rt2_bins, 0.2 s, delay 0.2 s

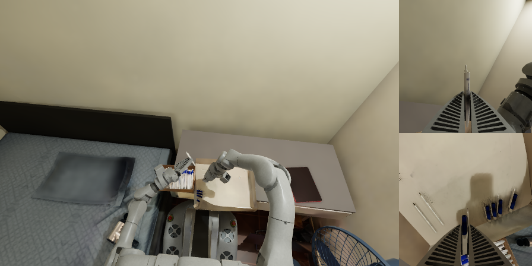R 542 1 76, 12 31 -94, -91 40 2, 11. L 580 97 242, 66 -73 20, -71 -51 49, 9. Camera -45 3 1295, 62 4 -78, 9 -100 1

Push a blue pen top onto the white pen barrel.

0 136 134 162 150 121 126 243 128 128 128 128 128 128 249
